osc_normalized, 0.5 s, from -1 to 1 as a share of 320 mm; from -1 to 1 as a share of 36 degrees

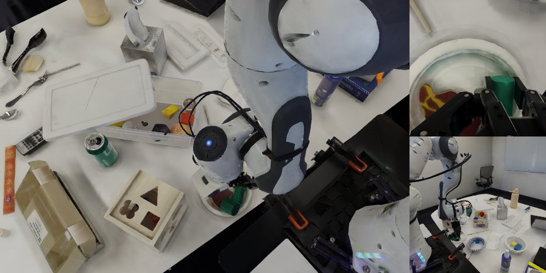R 305 102 21, -11 -27 -96, -79 -56 25, 28. Camera 171 345 830, 35 -29 -89, -64 -77 0

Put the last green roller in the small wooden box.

[0.013, -0.031, 0.178, 0.008, -0.014, -0.052, 1.00]
